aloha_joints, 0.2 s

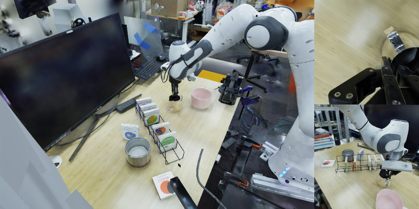R joints -9 33 -3 -107 1 143 -51, 637 -140 73, 3 -4 -100, -60 80 -5, 4. Camera 189 731 798, 42 -65 -63, -84 -55 0
[-0.154, 0.572, -0.055, -1.859, 0.021, 2.496, -0.886, 0.05]

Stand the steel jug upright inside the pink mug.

[-0.160, 0.596, -0.050, -1.835, 0.030, 2.492, -0.888, 0.00]
